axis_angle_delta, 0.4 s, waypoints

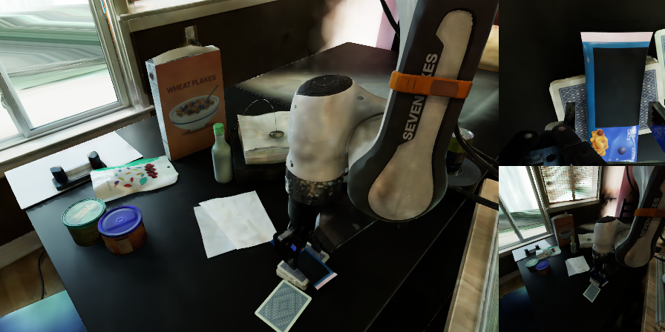R 360 142 33, 0 1 -100, 29 96 1, 61. Camera 198 505 534, 50 -63 -59, -80 -60 -3

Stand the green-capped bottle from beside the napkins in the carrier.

position: 1.9 -0.9 15.6; rotation: -0.11 0.21 -0.97 2.9; gripper: 6.1
